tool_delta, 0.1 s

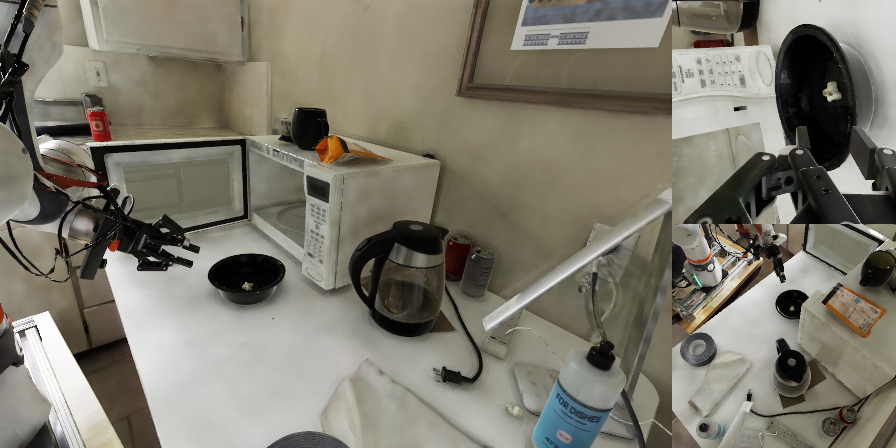R -299 375 654, 86 45 25, -44 89 -10, 37. Camera 483, 3 39 92, 100 -7 0

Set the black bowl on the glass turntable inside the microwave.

R496510500504500497499
